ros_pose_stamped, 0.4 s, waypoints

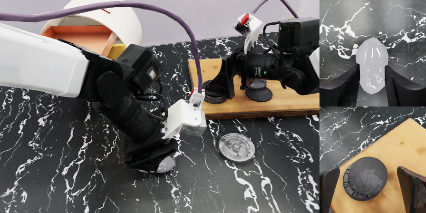R 425 -176 76, 66 70 -27, 72 -70 -2, 88. L 225 12 30, -5 -49 -87, -100 9 0, 36. Camera -49 4 433, 73 -3 -68, -10 -99 -6
right_pose: {position: {x: 0.4254, y: -0.1755, z: 0.0758}, orientation: {x: -0.738, y: -0.305, z: -0.551, w: 0.243}}
right_gripper: {position: 0.0882}
left_pose: {position: {x: 0.2254, y: 0.0117, z: 0.0304}, orientation: {x: 0.651, y: -0.715, z: 0.172, w: 0.190}}
left_gripper: {position: 0.0361}

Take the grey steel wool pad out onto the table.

right_gripper: {position: 0.0888}
left_pose: {position: {x: 0.2219, y: 0.0038, z: 0.0264}, orientation: {x: 0.638, y: -0.720, z: 0.177, w: 0.206}}
left_gripper: {position: 0.0243}
